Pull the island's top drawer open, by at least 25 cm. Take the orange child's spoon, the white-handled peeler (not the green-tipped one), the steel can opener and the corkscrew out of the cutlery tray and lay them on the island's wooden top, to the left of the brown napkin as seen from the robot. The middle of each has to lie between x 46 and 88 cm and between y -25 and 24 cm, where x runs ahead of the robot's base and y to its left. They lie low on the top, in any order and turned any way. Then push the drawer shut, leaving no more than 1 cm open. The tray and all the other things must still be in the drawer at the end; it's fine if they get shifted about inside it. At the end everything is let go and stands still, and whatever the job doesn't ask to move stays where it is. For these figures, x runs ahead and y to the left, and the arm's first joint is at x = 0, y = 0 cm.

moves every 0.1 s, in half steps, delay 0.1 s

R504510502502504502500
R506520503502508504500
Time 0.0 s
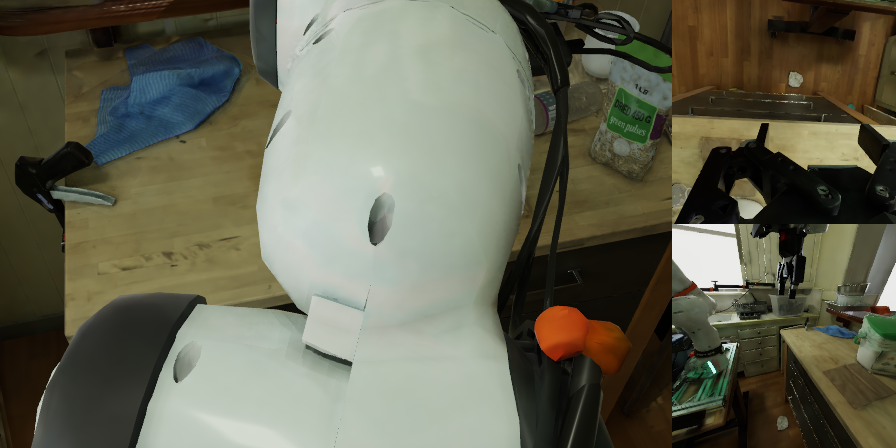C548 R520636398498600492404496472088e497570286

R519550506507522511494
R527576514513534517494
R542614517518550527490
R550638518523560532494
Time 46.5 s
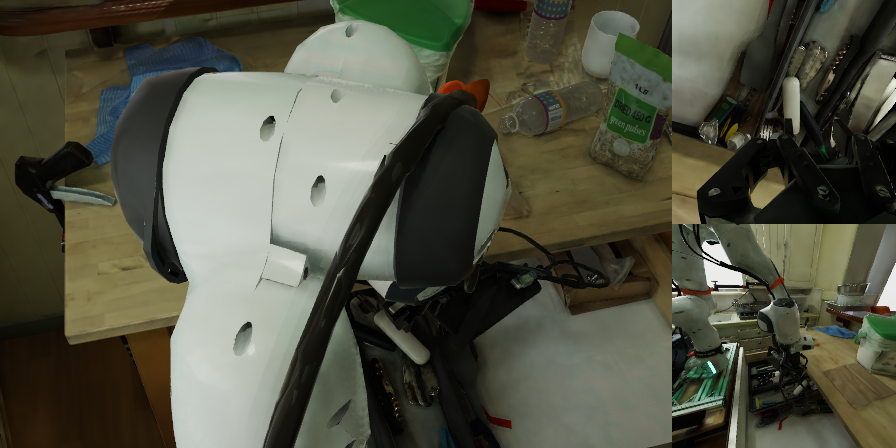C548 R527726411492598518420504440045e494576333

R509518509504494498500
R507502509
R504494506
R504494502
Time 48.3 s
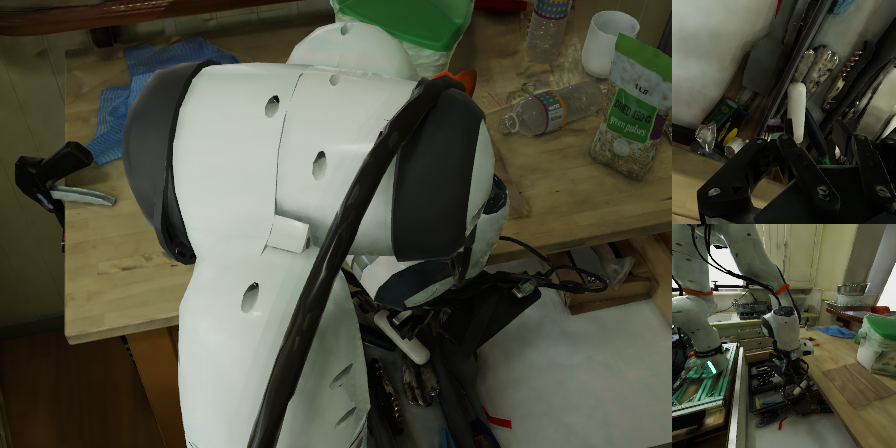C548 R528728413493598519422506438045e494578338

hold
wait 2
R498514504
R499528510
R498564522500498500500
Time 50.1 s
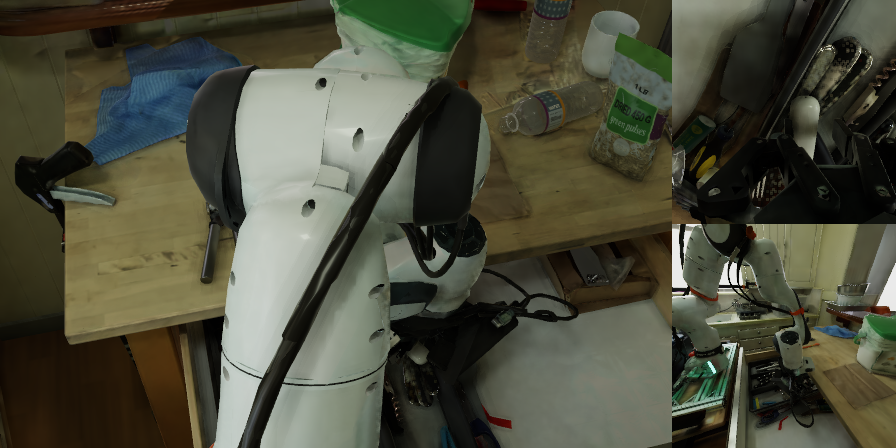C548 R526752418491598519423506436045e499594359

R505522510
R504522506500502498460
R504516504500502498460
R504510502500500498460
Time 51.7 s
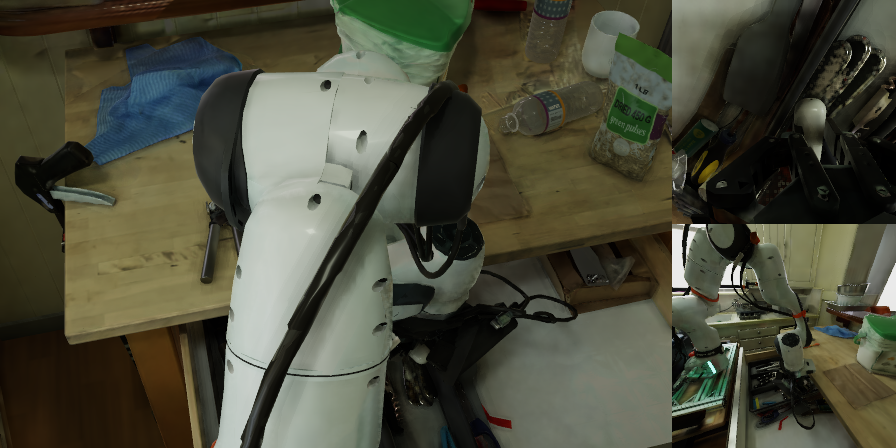C548 R527754419493598519423507436028e499594359

R518390408
R519382366
R516378338499502506490
R514376330501498508490
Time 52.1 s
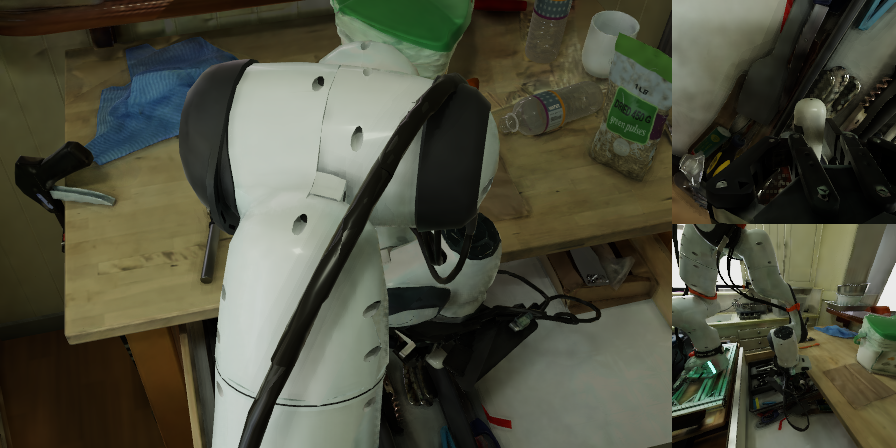C548 R532745409496598519423509437028e499587351

R499344372501498510490
R483316413503500512490
R468302451505502512490e482420219
R461296465505504512490e468442220
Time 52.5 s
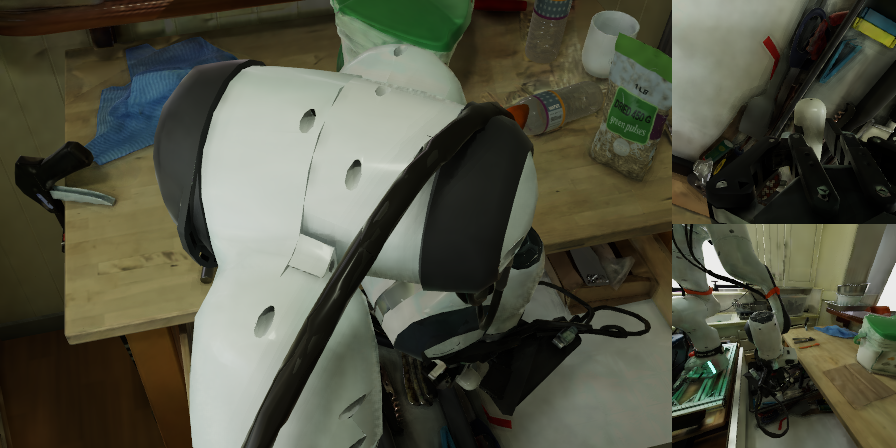C548 R538728394497599517425509435028e499575330

R463326463505506512490e466464260
R471364460503506508490
R473420460501506508490
R473464464497504506490
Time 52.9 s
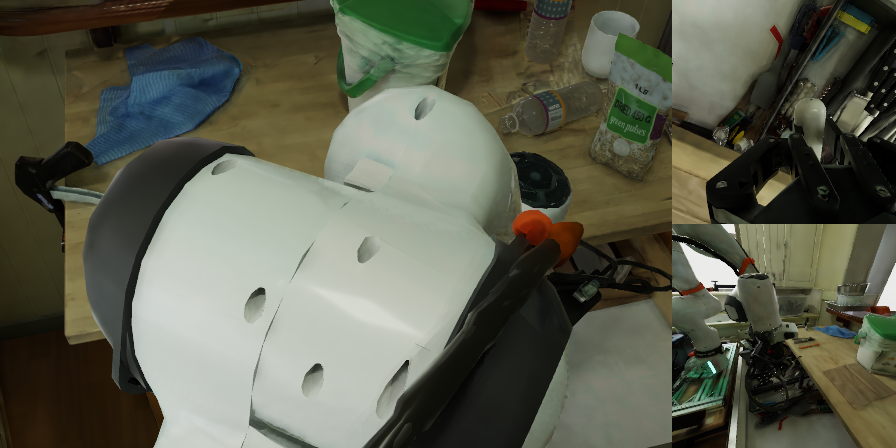C548 R537705394494598521424509435028e496569303

R475488468494504504490
R478498472494504504490
R480496474494502504490
R482494477494502504490
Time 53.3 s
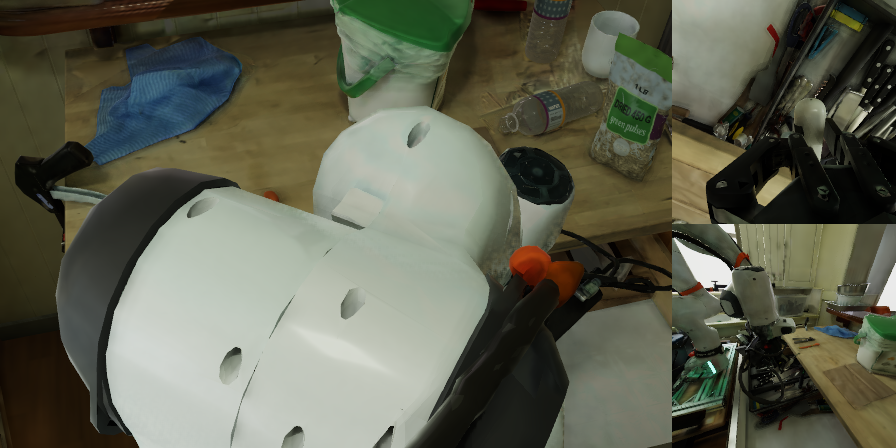C548 R536703392493598520424508436028e495569298

R486492481
R491490487
R495492490
R497496494
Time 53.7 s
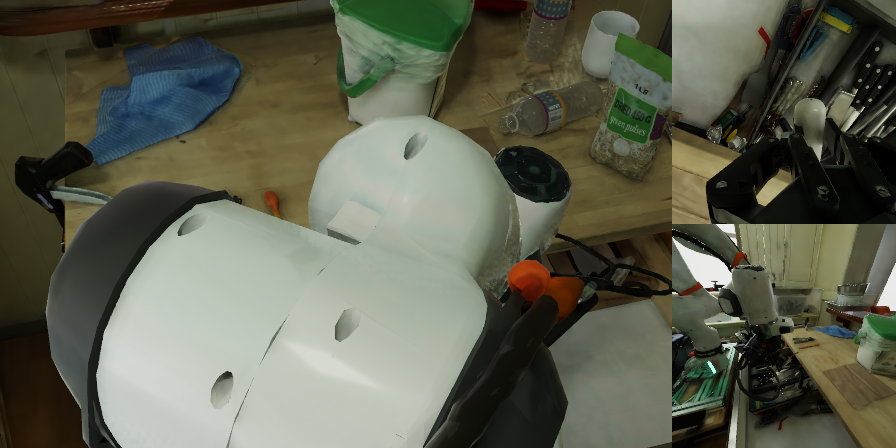C548 R534702390492598519423506436028e494569296

hold
hold
R504502502
R502502504
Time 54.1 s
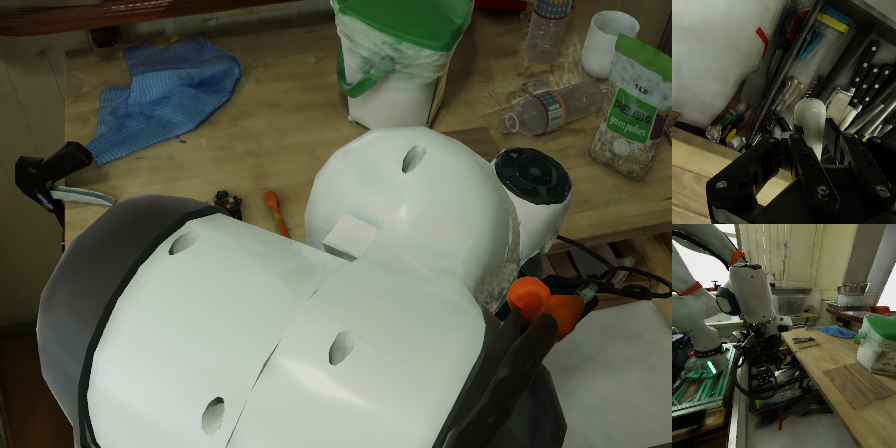C548 R534702390492598519423506436028e494569294

R502502504
R500502504
R500502504
R500502504
R500502504
R500502504
R491502515500502500490
R482502528500506500490
R457500560498514500490
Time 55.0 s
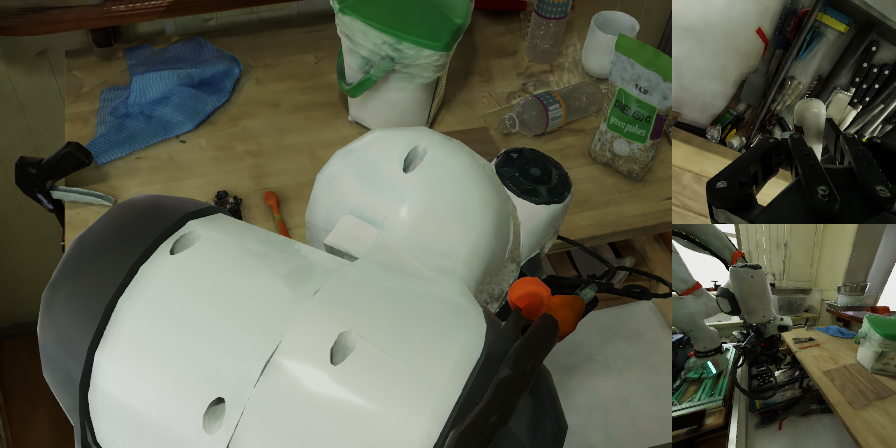C548 R533702390492598519423506437028e494569295

R433500590496522502490
R404500627496530502490
R386504652494536504490
R379508663495538506490
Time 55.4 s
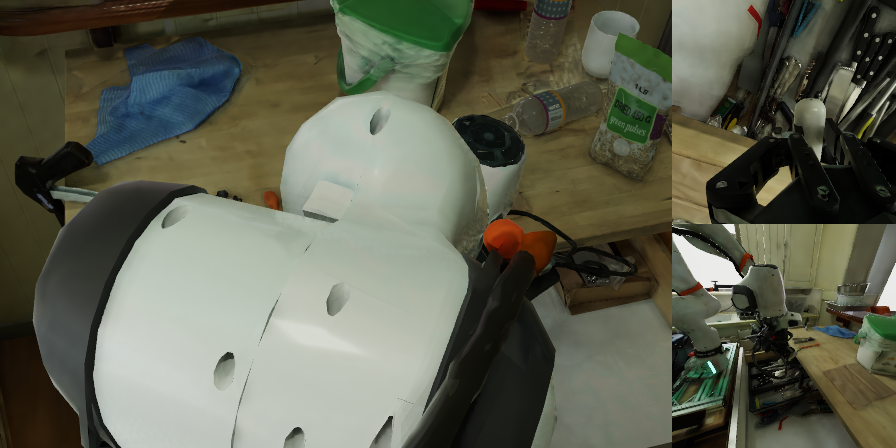C548 R521700404493598518416504446028e493569303

R380512667495540506490
R398520647495538506490
R418526625495534506490
R444542597494524504490
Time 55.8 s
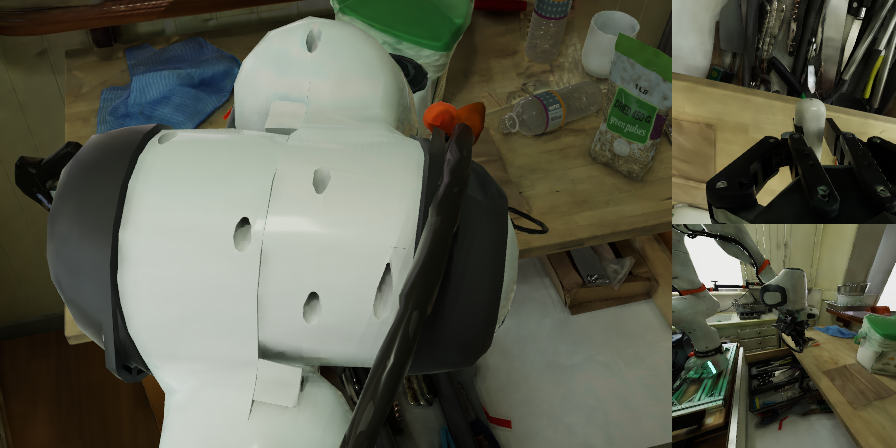C548 R505699423494598517408501460028e492570316

R460556576496516504490
R477566554496510502490
R485570541500506502490
R491564531
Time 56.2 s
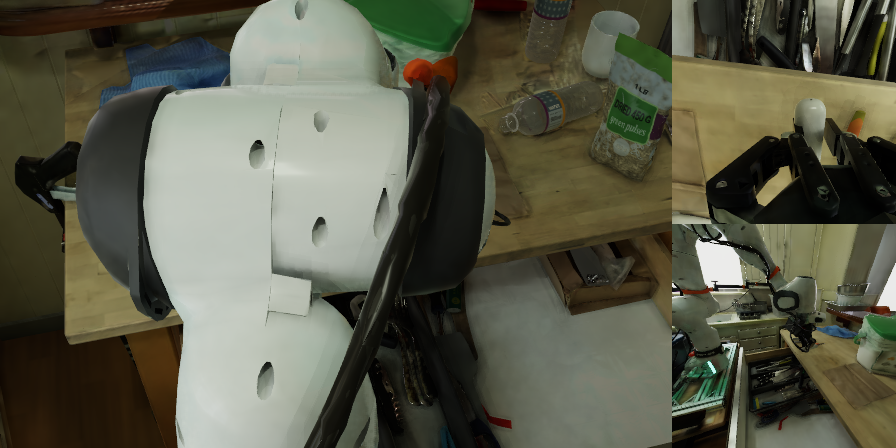C548 R500707432494599514406499466028e492574328

R490556523
R490538519
R487522517
R487510515
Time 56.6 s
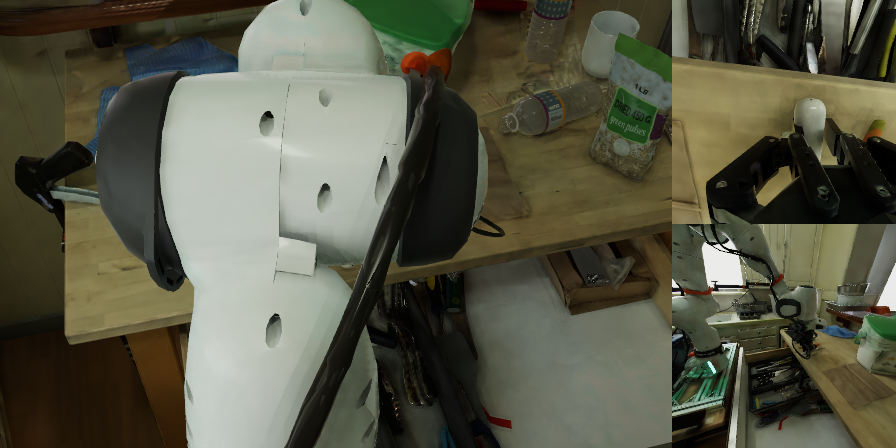C548 R500713433494599514406499467028e492576334

R487506515
R489506513504504502520
R489506511504504502520
R491492509502502502520
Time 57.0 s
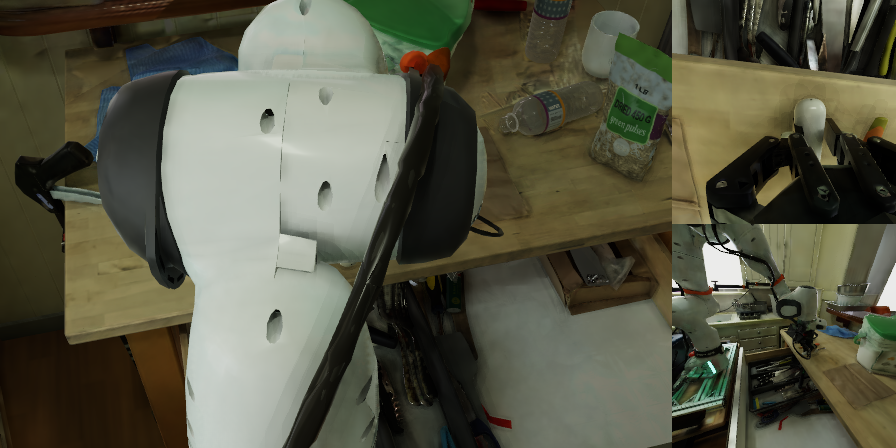C548 R499713435494599515406500467036e492576334

R495478506500502502513
R504444496498502500500
R508416481494502499500
R532418433490502499500
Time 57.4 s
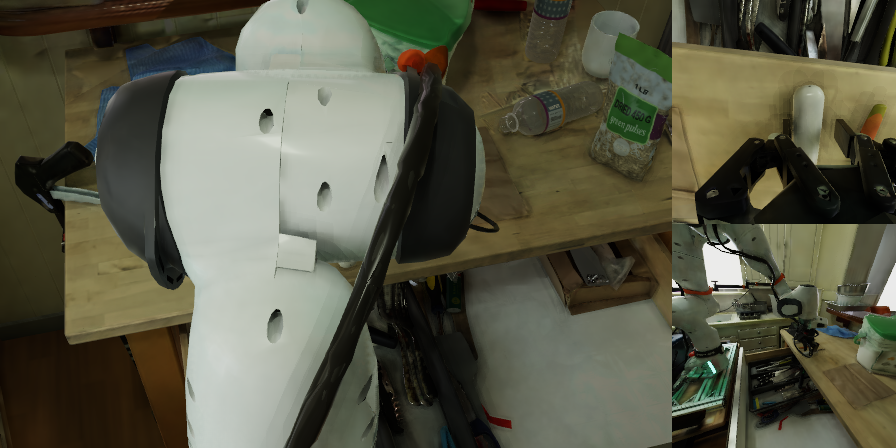C548 R498709437494598516405499468049e492575332

R559432391488502497500
R589462344486502495493
R602486311485500493493
R595530315485498493500
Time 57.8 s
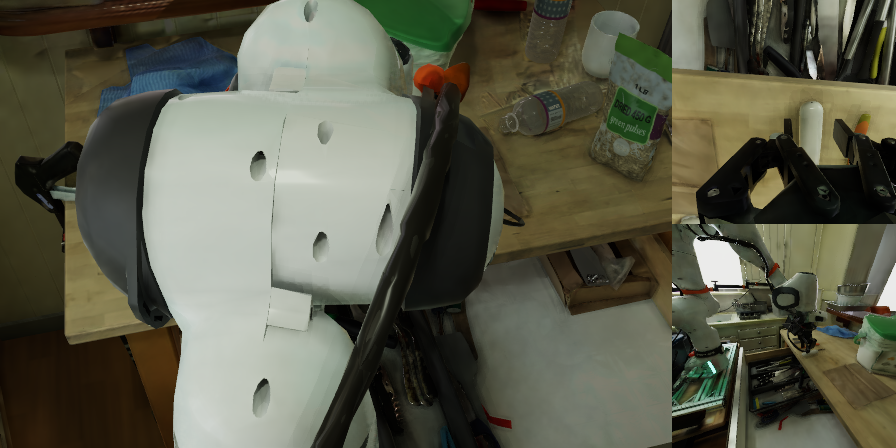C548 R506702427495599513404499470044e493572323

R578564331485498493500
R550616379486498495494
R532654423488496495494
R521670458490496495500
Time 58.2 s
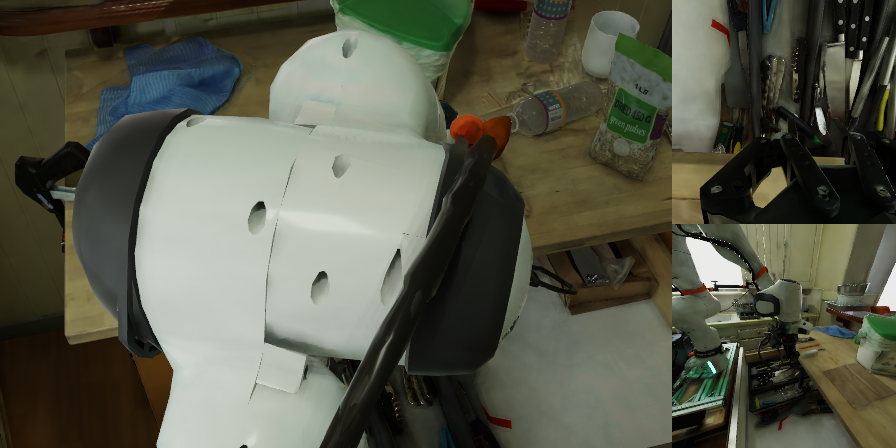C548 R517712405497600506404499472037e494571318

R518674478490496495500
R515640489492496497500
R510604497494496497500
R506558505
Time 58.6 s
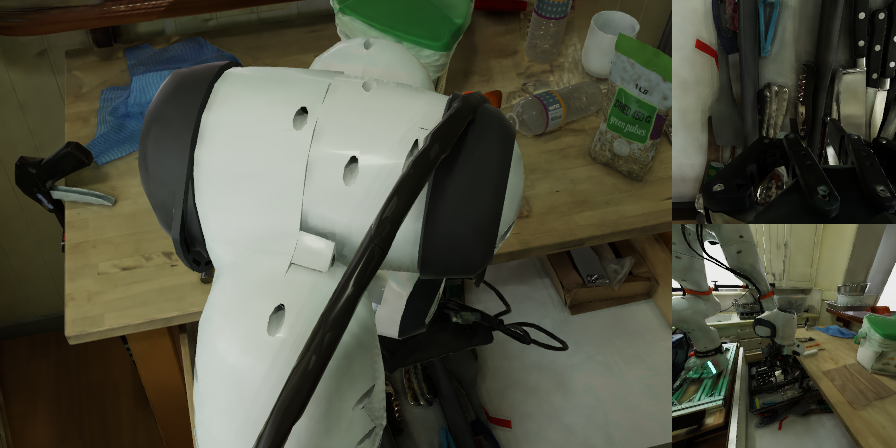C548 R519735400499600501404500472035e498577336

R503524508
R501504508
R501496506
R498496502
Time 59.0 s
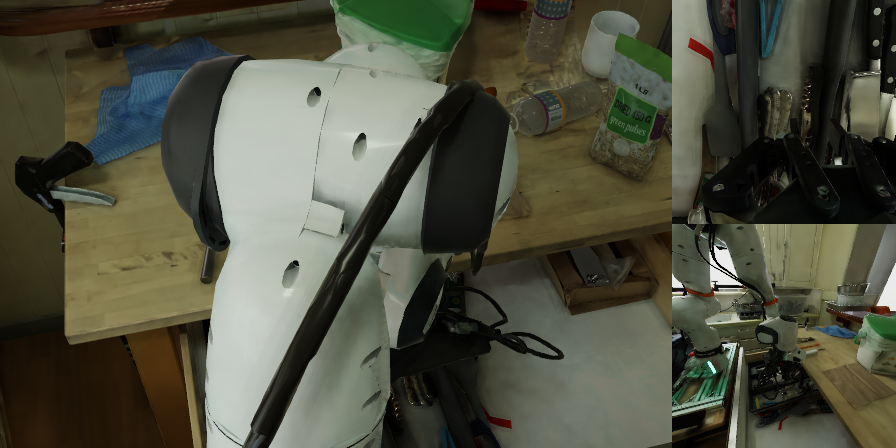C548 R520740401500600500404500472035e499581342

hold
R498498498
R498498496
R500498496
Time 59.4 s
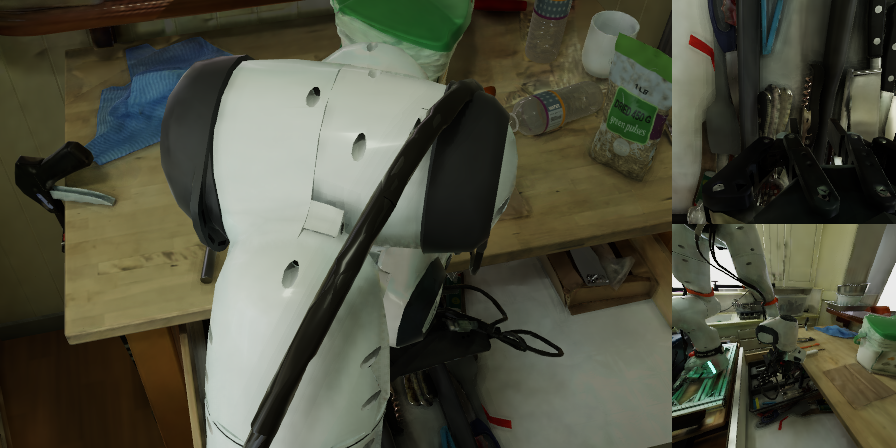C548 R520740402500600500404500471035e499581342

R500498496
R500498496
R500498496
R500498496
R500498496
R503508490
R506518481
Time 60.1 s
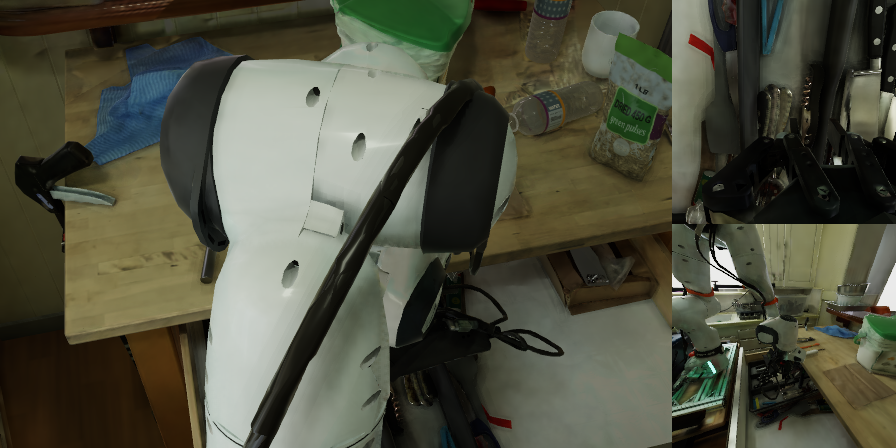C548 R520740401500600500404500471035e499581343

R515544465500504500500
R524568452
R524574456
R521570464
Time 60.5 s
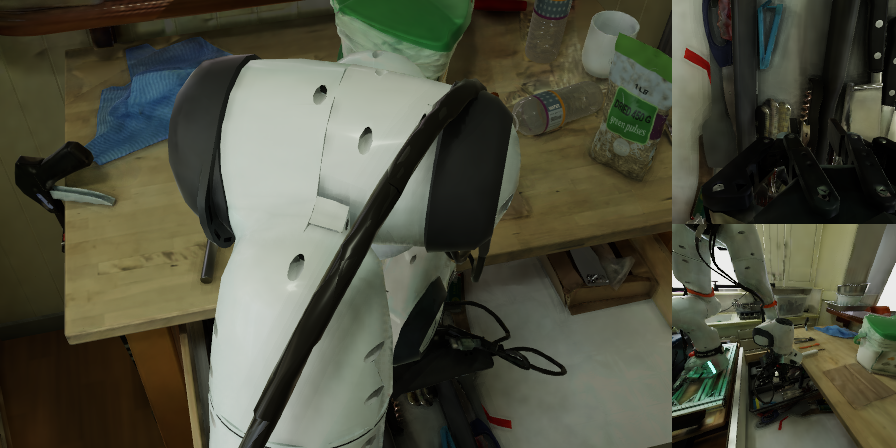C548 R521745396500600500404500472035e500582344

R515558483
R508546495
R504538504
R503536508
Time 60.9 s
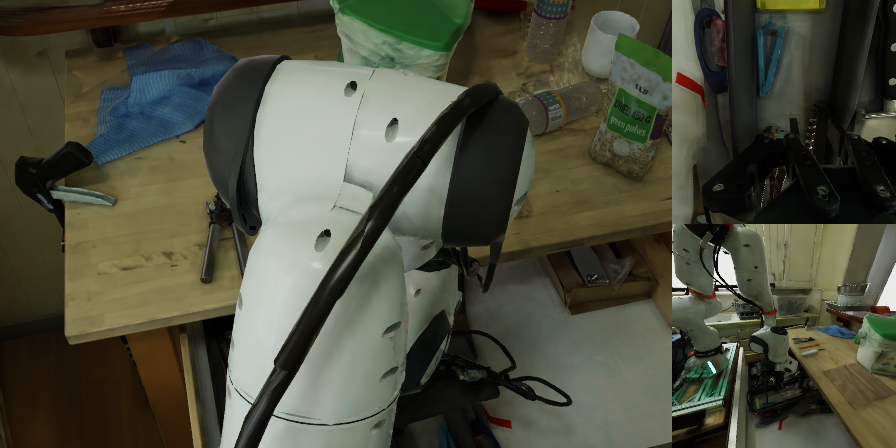C548 R523752391500600499404500472035e504587350

R503536512
R505536512
R505530512
R505524512
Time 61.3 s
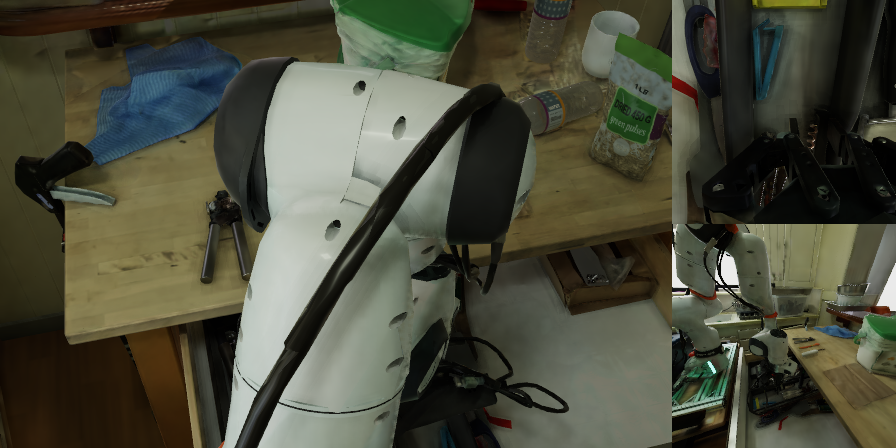C548 R523756391501600499404501472035e505589352

R509518511
R511516511
R517514511
R519510510
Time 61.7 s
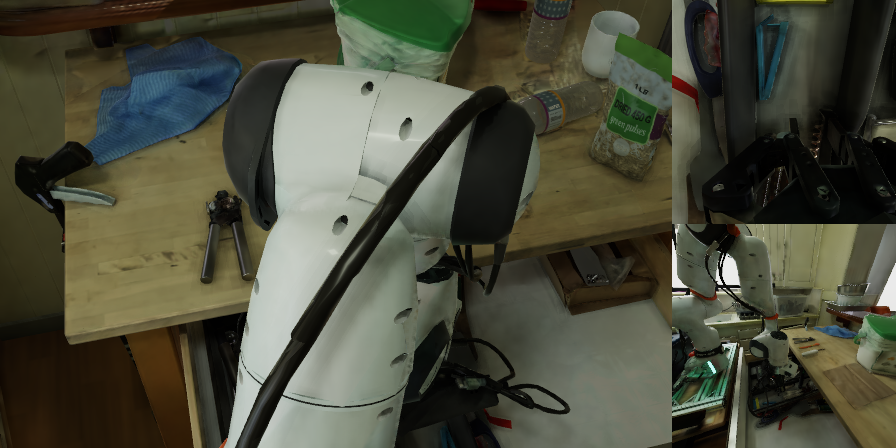C548 R524757392501600500404500472035e506590353

R515510509
R511510507
R504498506
R503486506
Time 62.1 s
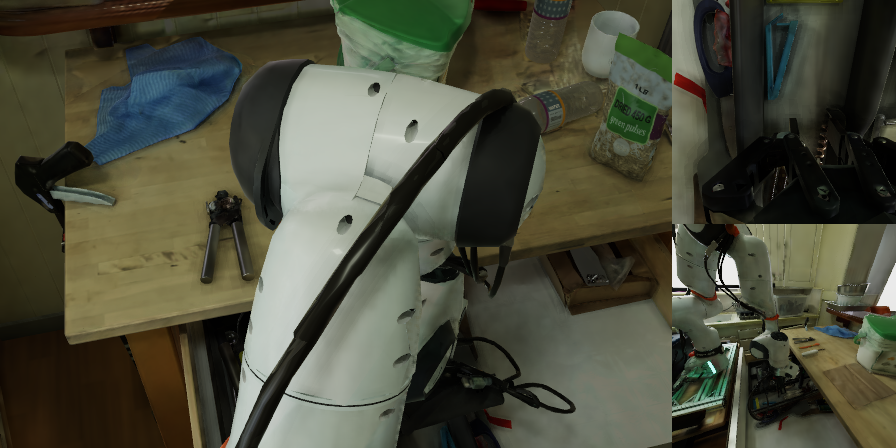C548 R525757393501600500404501472035e507591353

R491468513
R478452520
R470448521
R465448519
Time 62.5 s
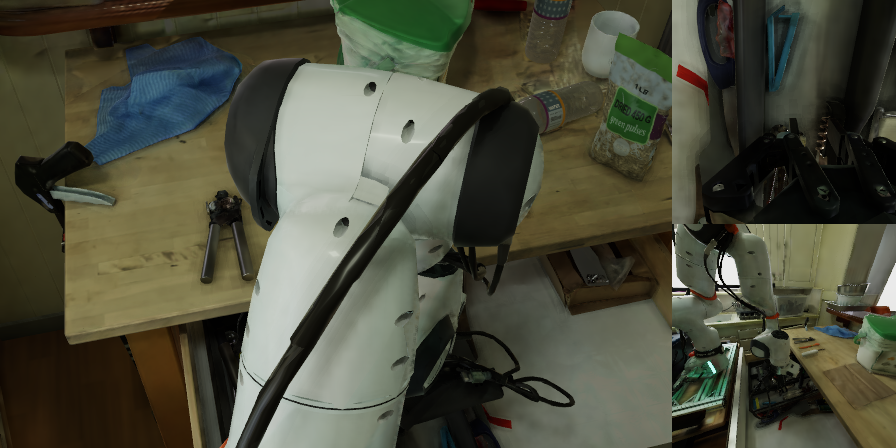C548 R525755395501600501404501471035e506589352

R475462508496504502500
R486474497496506502500
R495484490494506503500
R499488486494506501500
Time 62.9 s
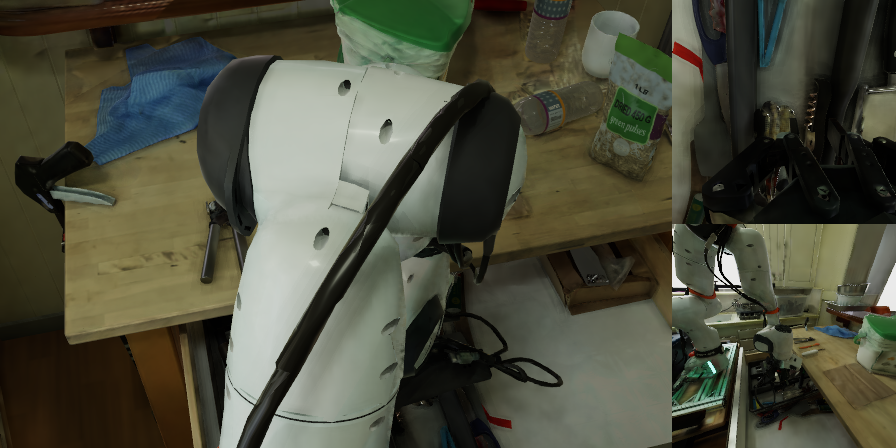C548 R521750398500600502404501471035e502587350

R499488488494506501500
R497488490496506500500
R495488492
R497490494
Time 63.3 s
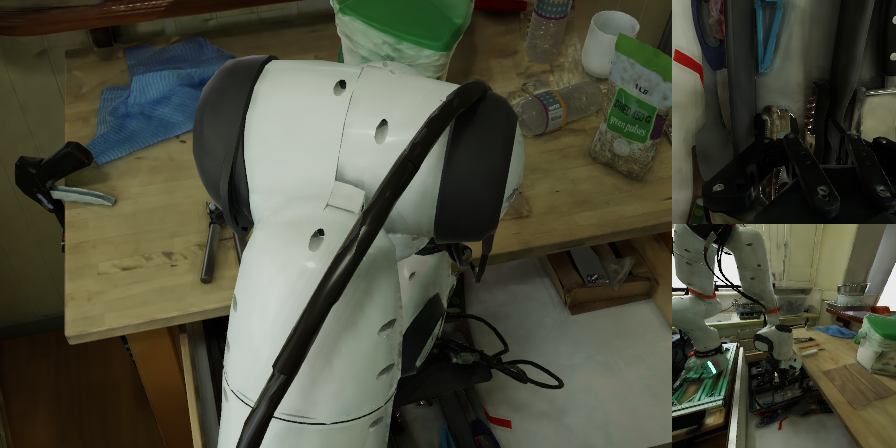C548 R521750397500600500404500473035e502586349

R500494496
hold
hold
hold
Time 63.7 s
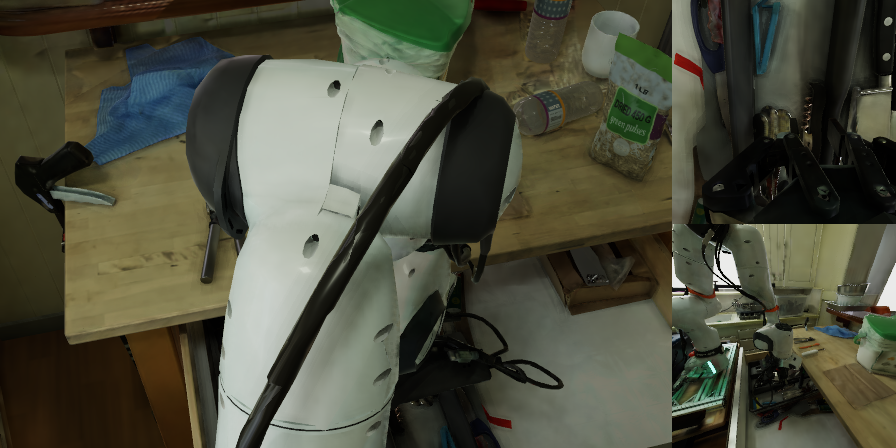C548 R521749397500600500403500474035e501585348

hold
hold
hold
R507514491
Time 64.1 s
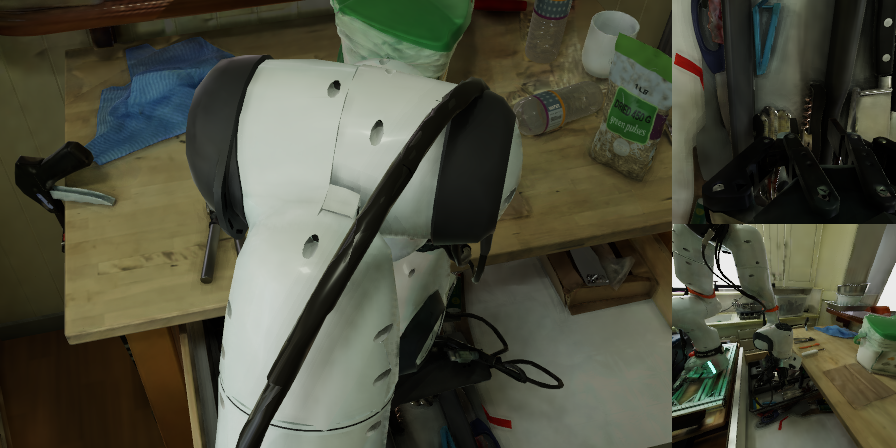C548 R521749397500600500404500473035e501585348

R513526483
R518540474500502500500
R522552474
R519552484
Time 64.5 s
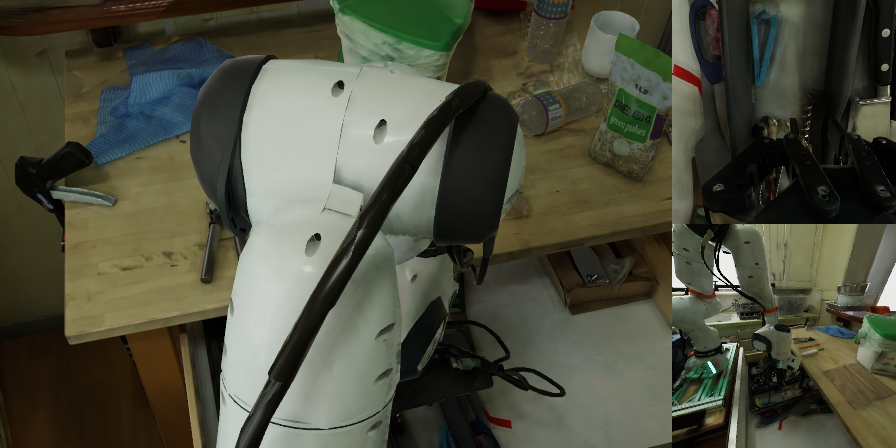C548 R522751393500600498403499475035e502586349

R514550495
R506544503
R503540510
R503532516506498499500
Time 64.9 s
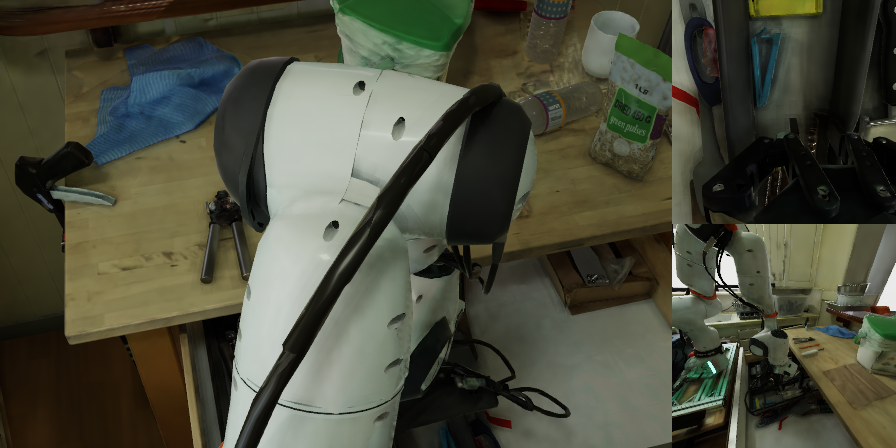C548 R523755390500600497403499476035e505589352

R501528514
R503524514
R507522513
R511520515
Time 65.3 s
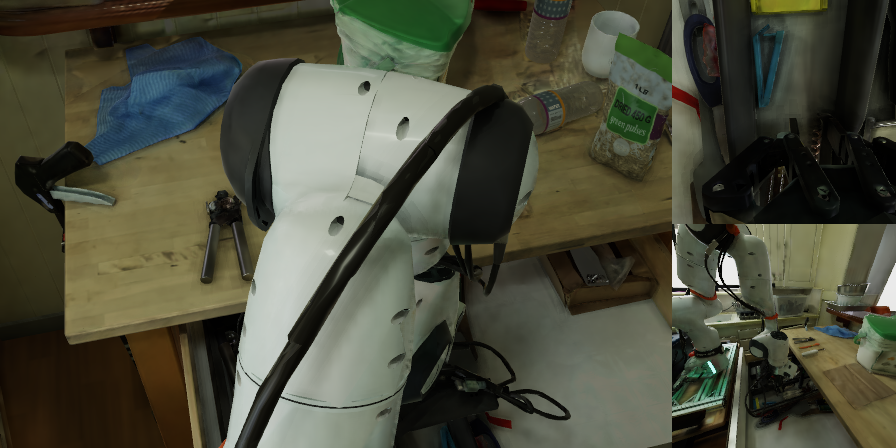C548 R524757391500600498403500476035e506590353

R515520517
R518518519
R517518517
R513518515
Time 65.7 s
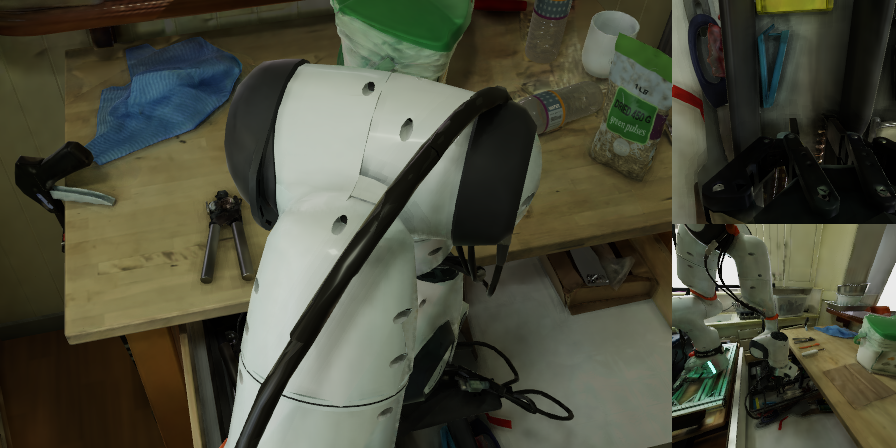C548 R525757391500600498403500477035e506590353

R509518513
R507518513
R505518512
R505518512
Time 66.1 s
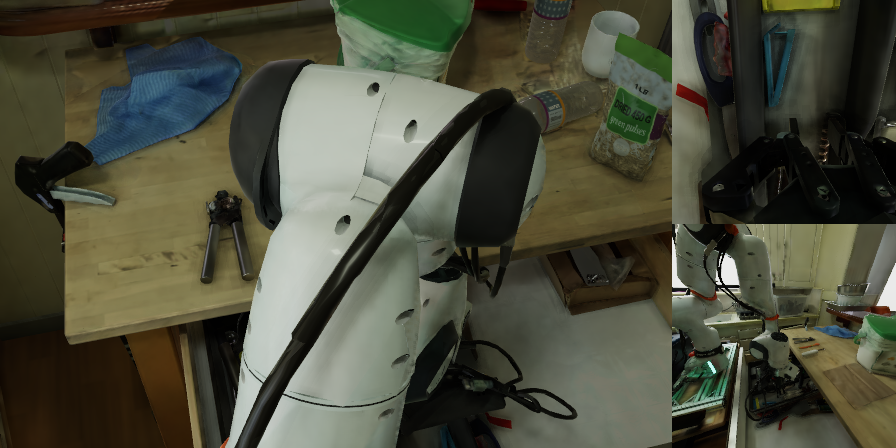C548 R526757392500600499403500476035e507591353

R505518510
R503516508
R503516508
R503516508
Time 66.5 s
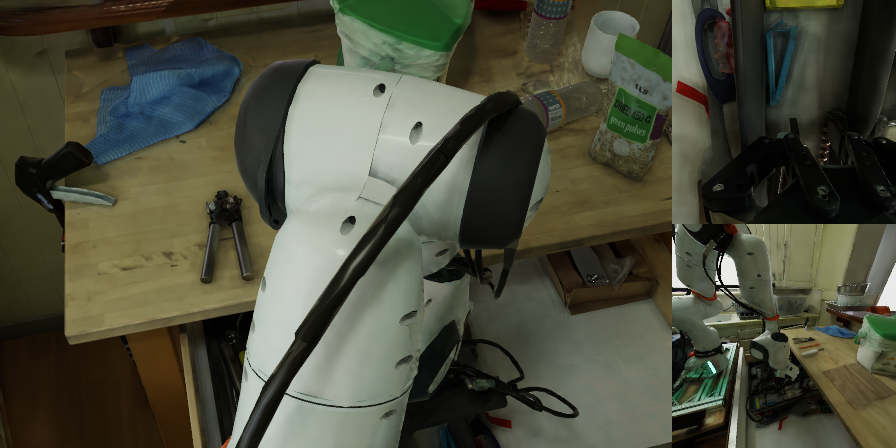C548 R526757392500600499403500475035e508591353

R503516508
R503516506
R503516506
R504516504
R504516502
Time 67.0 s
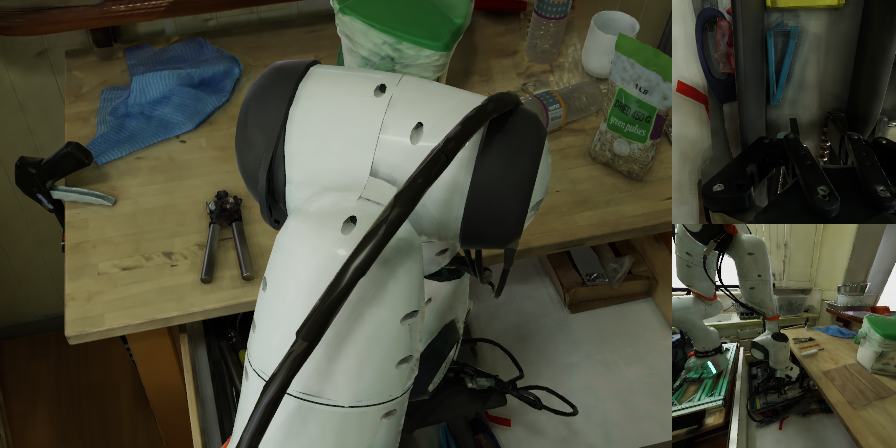C548 R526757393500600499403500475035e508591353

R504516502
R504516502
R504516502
R502504500498500500500
R502492500496502498500
R501484484494502499500
R497478468490504497500
R492480453488506497500
R487484441488506497500
R482492449490506499500
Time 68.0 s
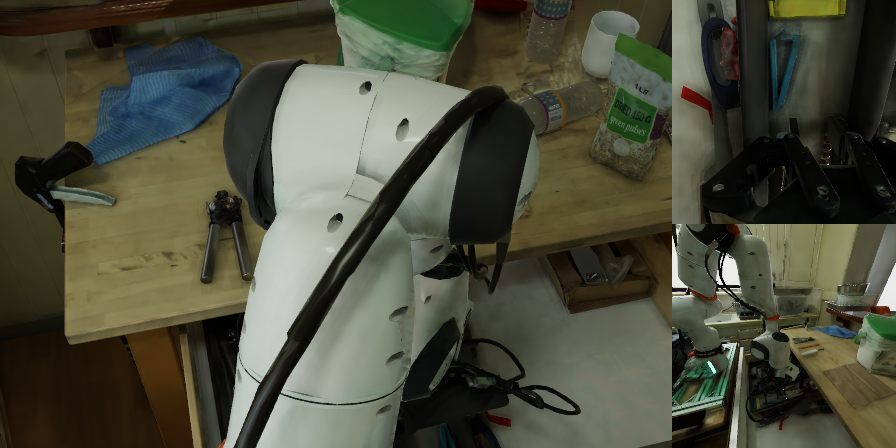C548 R527757391501600497403501475036e506591354

R482500457492506501500
R483508467494506501500
R484516471494504501500
R484516473494504501500
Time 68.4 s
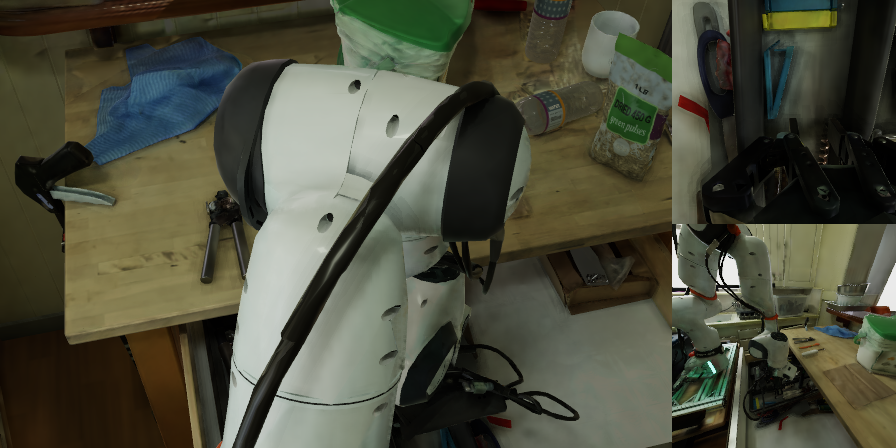C548 R527757388502600495403501475036e504590354

R484516473494504501500
R482516477494504501500
R481516484494504501500
R483516487494504501500
R485516491494504501500
R490516495494504501500
R494516497494504501500
R496516500494504501500
R500516502494504501500
R500516502496504500500
R500516500496504500500
R500516498496504500500
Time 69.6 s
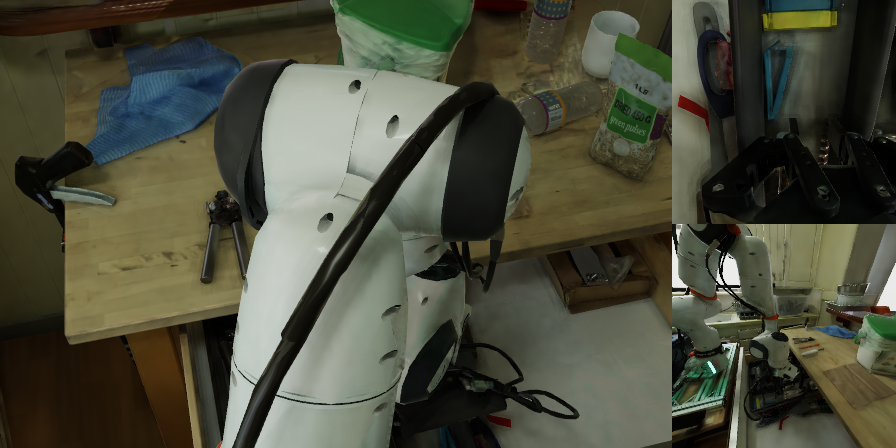C548 R527757389502600495403500475036e504590354

R500516498496504500500
R500516498496504500500
R500516498496504500500
R500516498496504500500
R500516498496504500500
R500516498496504500500
R500516498496504500500
R500516498496504500500
R500516498496504500500
R500516498496504500500
R500504498494504501500
R500490498494504501500
R499480488492504499500
R498470476492504499500
R495476464492504499500
R490482457492504499500
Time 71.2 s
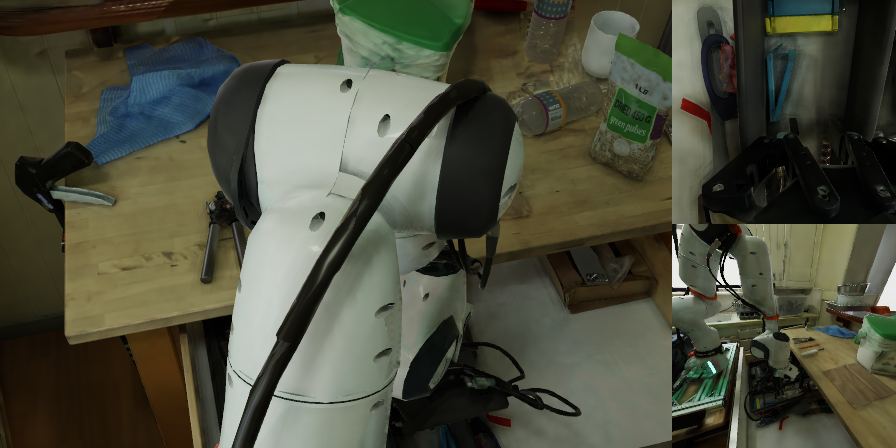C548 R527757388502600492403500475036e503590354

R489492461494504501500
R487500471496504500500
R489506483
R489512491
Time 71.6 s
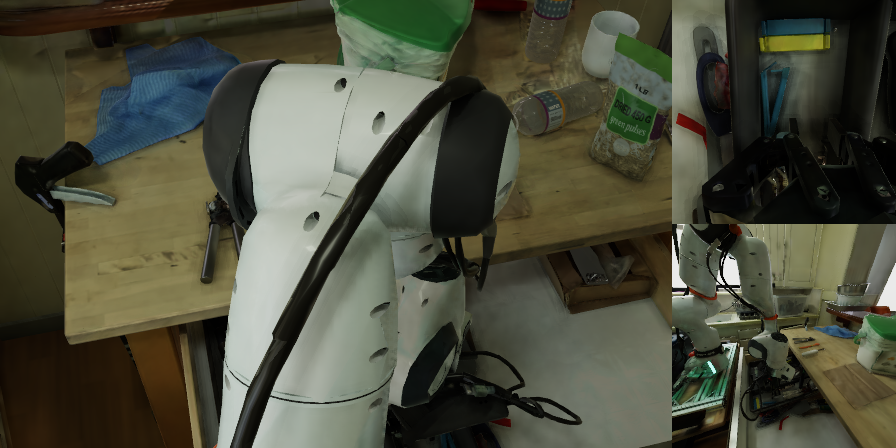C548 R527757384502599490403499476036e502590354

R488510499
R489506507
R487504509
R485500511
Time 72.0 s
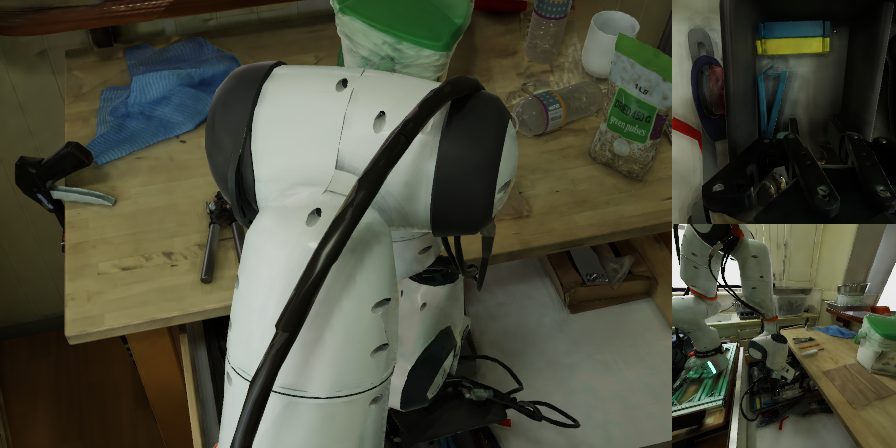C548 R526759383502599489403499475036e503591355

R485500509
R487498507
R486498505
R486498503
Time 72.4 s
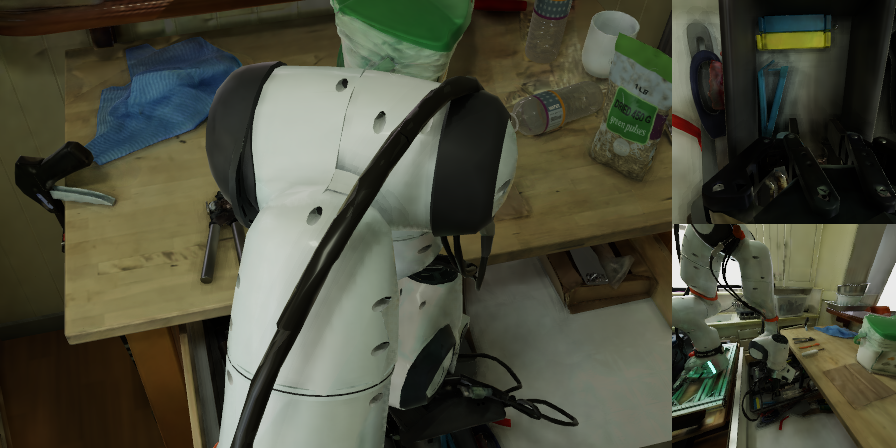C548 R526759384502599489403499475035e503592356

R486498503
R486498503
R486498503
R486498501
R488498501
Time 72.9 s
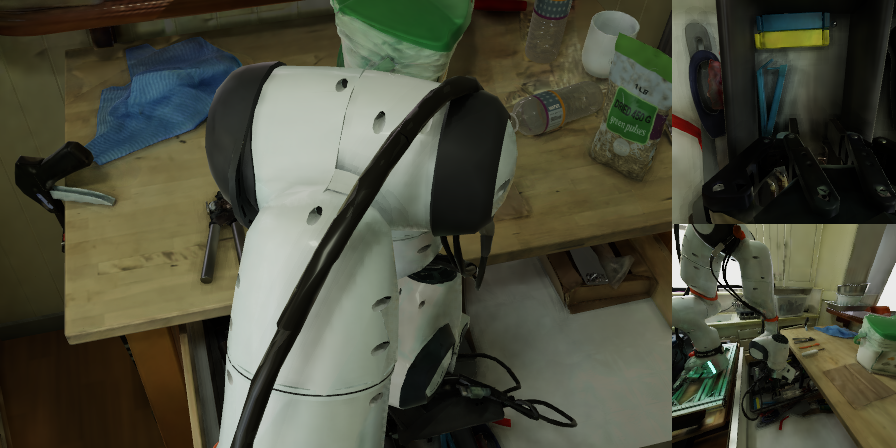C548 R526759385502599490403500477035e502592356

R488498499
R490498497
R490498497
R492498495
